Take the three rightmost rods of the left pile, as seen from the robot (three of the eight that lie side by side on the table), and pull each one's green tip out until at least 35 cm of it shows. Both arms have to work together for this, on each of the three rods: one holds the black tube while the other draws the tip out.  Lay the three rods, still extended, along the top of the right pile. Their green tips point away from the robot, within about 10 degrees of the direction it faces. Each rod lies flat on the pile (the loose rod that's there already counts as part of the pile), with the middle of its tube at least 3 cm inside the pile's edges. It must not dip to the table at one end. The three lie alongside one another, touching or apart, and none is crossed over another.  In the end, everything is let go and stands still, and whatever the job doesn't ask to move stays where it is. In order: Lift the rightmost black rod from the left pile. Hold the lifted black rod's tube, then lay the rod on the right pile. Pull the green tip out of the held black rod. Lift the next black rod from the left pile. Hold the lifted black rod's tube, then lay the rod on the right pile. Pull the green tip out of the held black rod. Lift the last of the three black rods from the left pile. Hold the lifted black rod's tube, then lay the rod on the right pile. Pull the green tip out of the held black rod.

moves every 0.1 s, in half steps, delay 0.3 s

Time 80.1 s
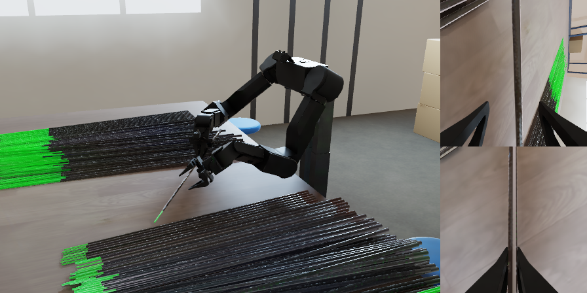C520 R482675684488587452402499522009e499641785 L469673630417555495445418515060e572671662

R518492575 L498492468500494500500
R519494574500498500492 L498494471
R519496576e514478580 L500492467501494502500
R519494576498496501492e515474582 L501490466501494502500
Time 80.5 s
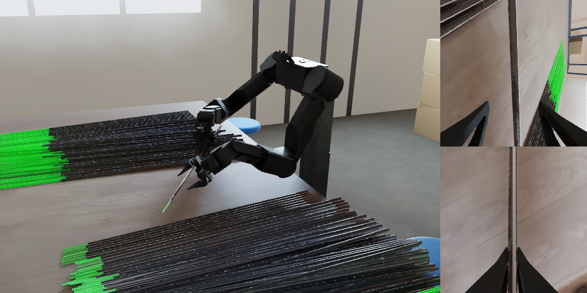C520 R484674698489587451402499520009e502641799 L468672627417555493444418515060e571670660

R517494578 L501490469503494500500e497492480
R520498578 L501490469501494502500
R524498573500496497492 L503490468498494501500
R517494571 L502494476
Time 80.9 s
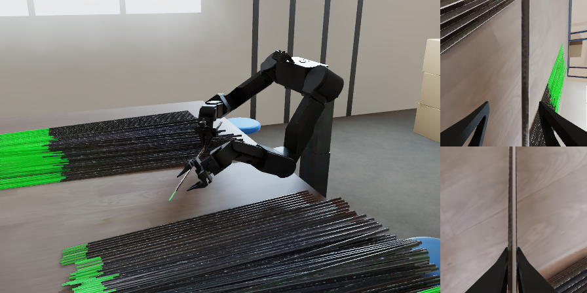C520 R486672712489586450402499518009e504638813 L468671622417556492444418513060e570669658

R507496548 L499494483
R511498537 L501492479501494502500
R514498535 L501492479501494502500
R512500541 L501492482
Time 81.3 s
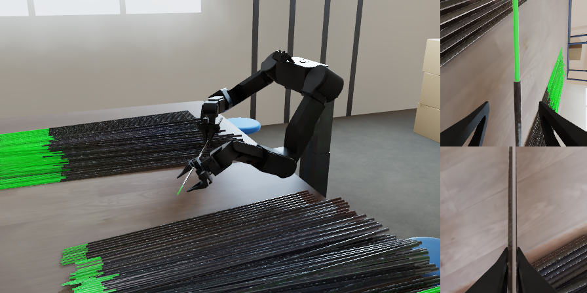C520 R489671724491587451401499517009e508634825 L469670619418556489443418513060e570668656

R508500537 L502494483
R510498525500498500492 L504494482
R509500521 L502496483503496500500
R506502524 L502494486
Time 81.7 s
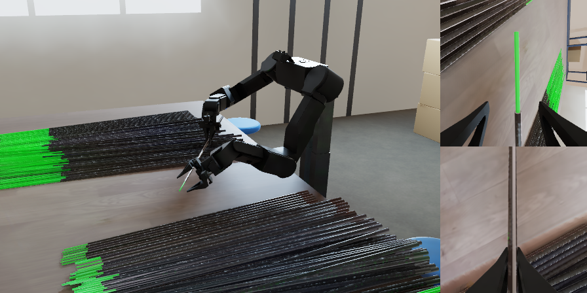C520 R490671730491587451401500517009e511631831 L469669617417555488444418512060e570667655

R507502525 L500494487
R508500524 L502494486
R508500519 L501494484501496502500
R507500512 L502494486
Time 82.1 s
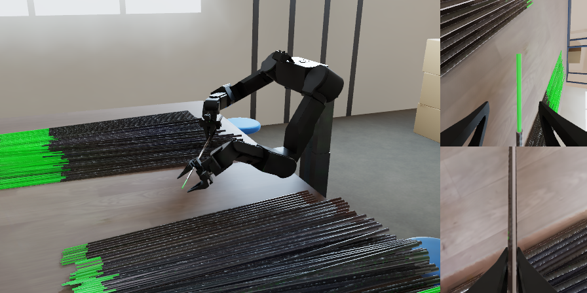C520 R491670733492586450401499516009e512629834 L469669616418556488443418511060e570667654

R506502508 L500496490
R506502508 L501496492
R506502508 L499496493
R506502508 L501496492
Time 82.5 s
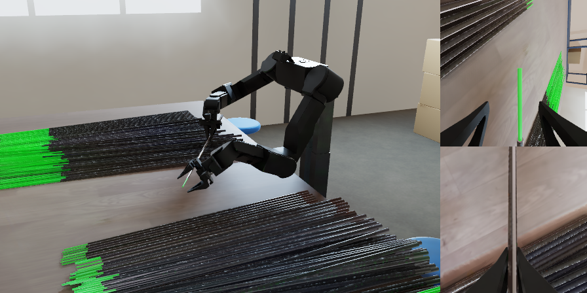C520 R491670735492586450401499516009e513628836 L469669615418555487443418511060e570667654

R505502506 L498496494
hold
hold
hold
hold
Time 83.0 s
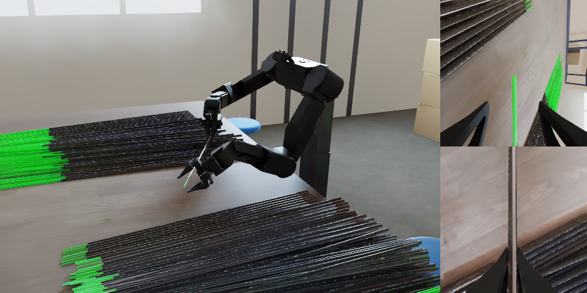C520 R492670736492586450401500516009e514628837 L469668614418555487444418510060e570667654

L499502488499500498465
L496500475497498500465
L497498477497498500460
L499498488500500500474
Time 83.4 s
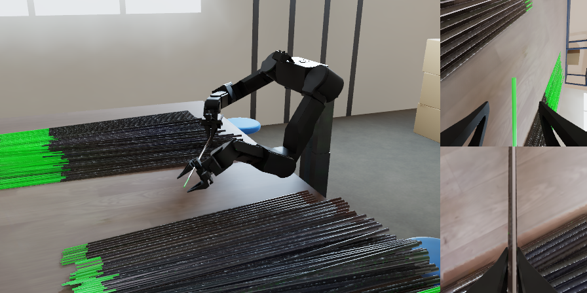C520 R492670736492586450401500516009e514628837 L469668614418555487443418510054e569667654

L500500500500500500490
hold
hold
hold
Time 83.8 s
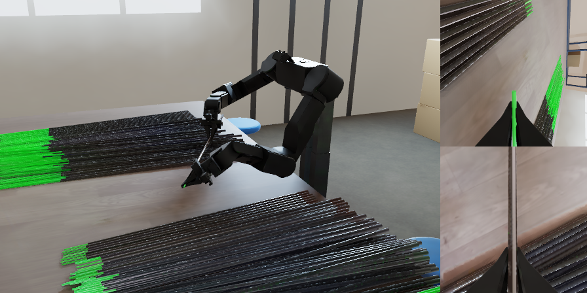C520 R492670736492587451401500516009e514628837 L469668610418555485443418510003e569666652

R502500519 L497500487
R504500538 L496500475
R508500562 L494500456
R511500570 L494500446
R510500558 L497502454
R510500558 L497506457
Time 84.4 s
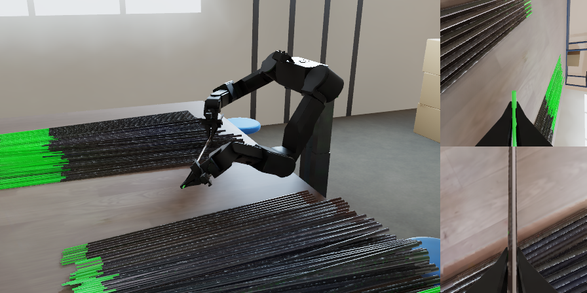C520 R493670741492586450401500516009e517625841 L468668608418555486444418510003e568665650

R511502563 L494506456
R508502559 L497504460
R510500558 L497502457
R511502563 L494504454
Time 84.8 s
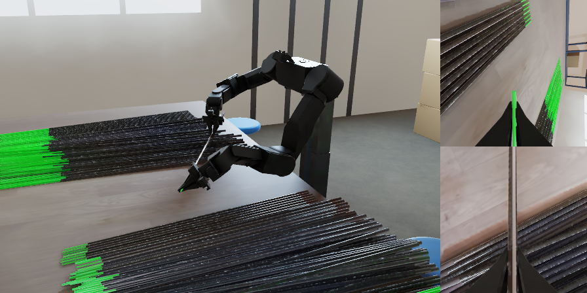C520 R495670753492586450401500516009e523617850 L467668600418555485444418511003e567661645

R508504562 L497504457
R507502561 L497504457
R507504555 L495504461
R505506565 L497504460
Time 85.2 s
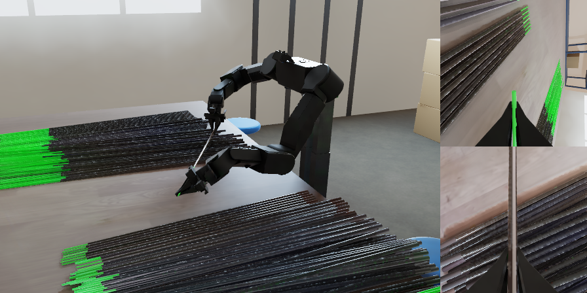C520 R497670765492586449401500516009e530606857 L465668592418555485444418511003e566657640

R499508541 L501502472
R499508534 L501504479
R499508531 L498504481
R499508538 L497502480
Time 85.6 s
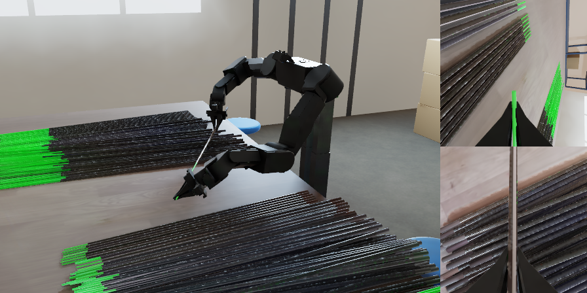C520 R499670774492585449401500515009e534596861 L464668585418555486443418511003e564653635

R497508532 L500500480
R496510528 L501502484
R496510528 L502504486
R498510527 L500504487
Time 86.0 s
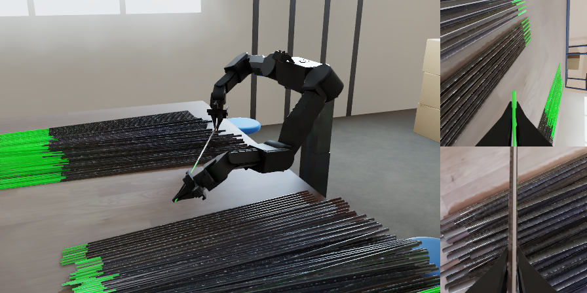C520 R499669778492585449401500515009e536592862 L464668582418555486443418511003e564650633

R498508527 L500502487
R497510525 L500500487
R496510521 L501502489
R495510514 L502502493
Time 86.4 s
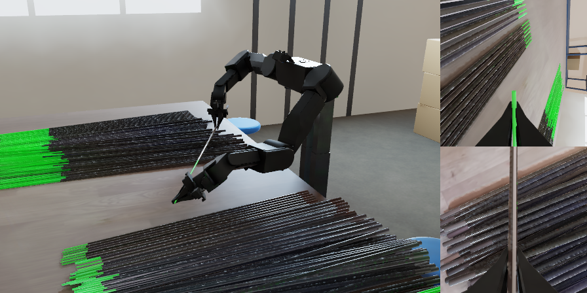C520 R500669782492585449401499515009e537588863 L464668579418555486443418511003e563649632

R494510512 L502502496
R496508511
R496508511
R496508511
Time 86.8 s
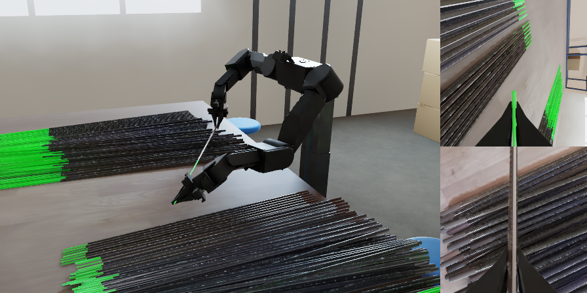C520 R500669783492585449401499515009e538587863 L463668578418555486443418510003e563648631

R496508511
R496506508
R496504505
R498502504
hold
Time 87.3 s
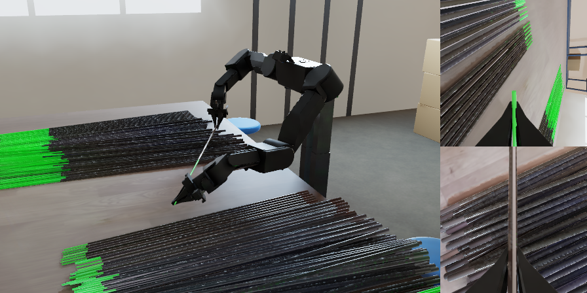C520 R500670784492586449401500515009e538587863 L464669578418556485443419510003e563648631

hold
hold
hold
L500498500500500500536
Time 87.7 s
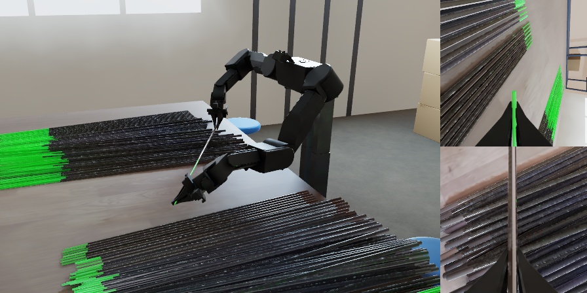C520 R499670785492586449401500516009e538587863 L464668578418556485443419510003e563648631

L500498500500500500536
L500498500500500500527
R499498496 L500502500500502500508
R499498496
R499498496
R499498496
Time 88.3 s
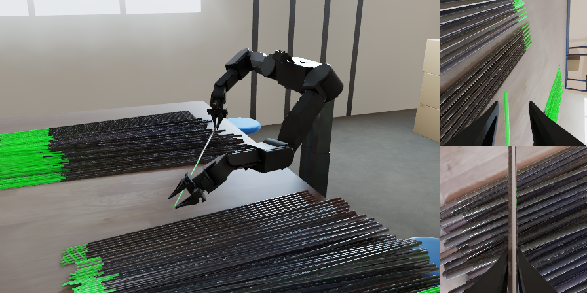C520 R500671785492586450401500516009e538587863 L463668578418555485443418510037e563647631

R479500493498506501492 L500506510499506493523
R460502488500514500492 L502510516499512488523
R437504481497522500492 L503512518494518482513
R420498466492522503492 L505514519491520479500
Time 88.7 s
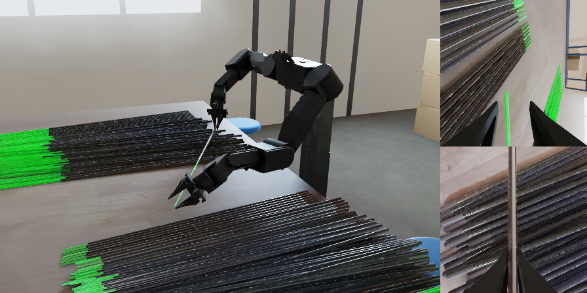C520 R499671786491587451401499516009e538588863 L464668578418556486443418510043e563647630

R430496471494518505492 L504512515492516483500
R429496474495520504492 L503512518492516483500
R426498474497524502492 L506518521491520479500
R431494470494520505492 L503512518492518483500
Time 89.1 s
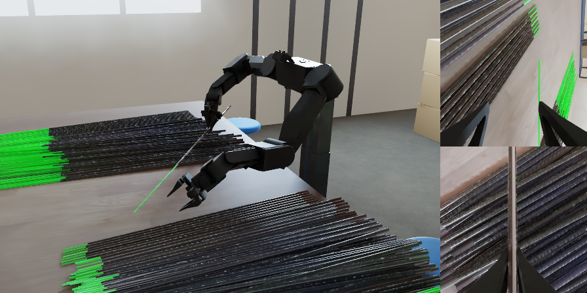C520 R489673785486588454404500530009e535594862 L464670581423564494436425519060e563645628

R434494470492518503492 L502510516491518485483
R426498474496522501492 L506516518488520481483
R430496471494520502492 L505516516489516483491
R431494467492520503492 L503514518489516483500
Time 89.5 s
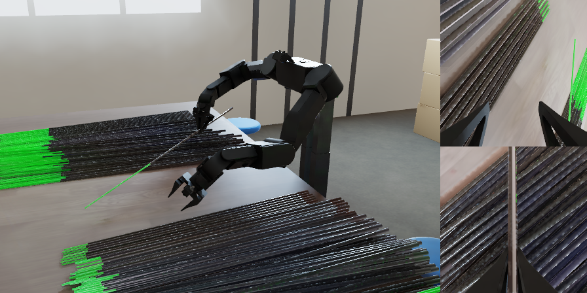C520 R477674782478588457410499543009e532602859 L465673585431572500431434531056e563643626

R426494474496524501492 L506514521488520481500
R431492470494520502492 L503510518491518485500
R431492467492520503492e473552465 L505512516489518486500
R428496472497522502492e471552459 L508516517487520483500
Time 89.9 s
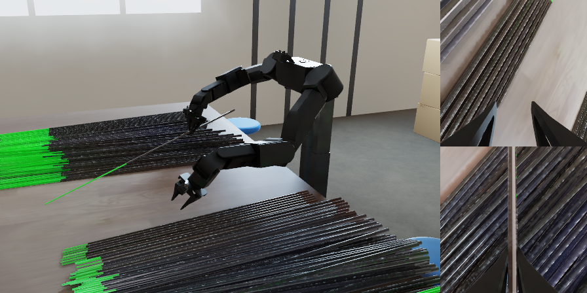C520 R465675781472588462418499557009e527610855 L467675589440580503429445543042e562641625

R434498470494520502492 L505514516489516486500
R434496470494518502492 L503514518487518487500
R425494475497522502492 L505514519483522485500
R432494474497520502492 L503512518486518485500
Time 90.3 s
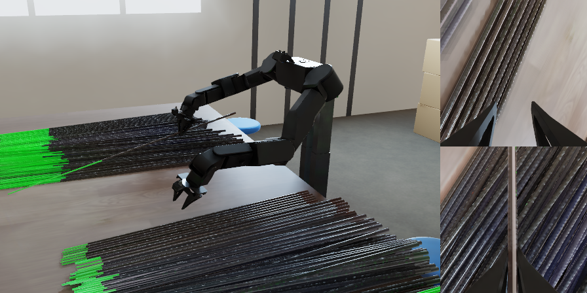C520 R453676777466588466428499569009e522618849 L468678593449586504430456556042e561639625

R434496467497520502492 L503512518486516488500
R431500473498522501492 L503512520483520488500
R435498469496518501492 L504512522486518488500
R435500469496518501492 L504514525486520488500
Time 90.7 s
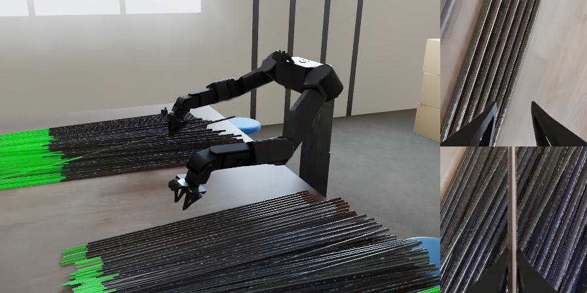C520 R440676775461587471439499579009e516623841 L469680596458591502434467567042e560638624

R430504476498522501492 L504516528482522486500
R438500472497520500492 L503516523484518489500
R440504468497518500492 L504520528485520491500
R435512472498518501492 L508528529483522488500
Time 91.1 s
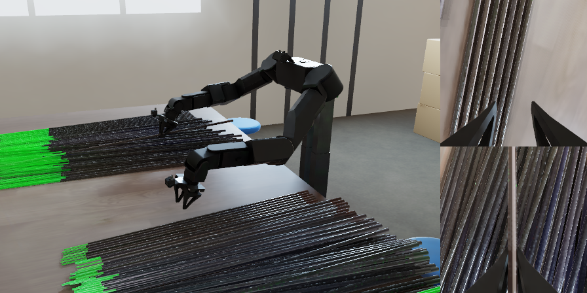C520 R430677773457587476449499586009e511626834 L469681598464593499440478576042e560637624

R439514474497518500492 L509532531486520488500
R460520475499510498492e477514444 L510542525491514492500
R475522481e487514460 L509546521494508495500e507508502
R485522481496504498492 L512548519496506495500e507508502
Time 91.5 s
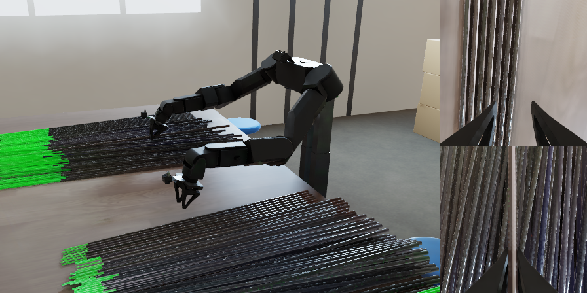C520 R416679770454587483464499593009e503628822 L470683602470595491450493586042e560637625

R488518484 L517544512497506492500
R488512481 L515536503498504494500
R487504477 L512532506496504495500
R487500477497500502492 L514534505
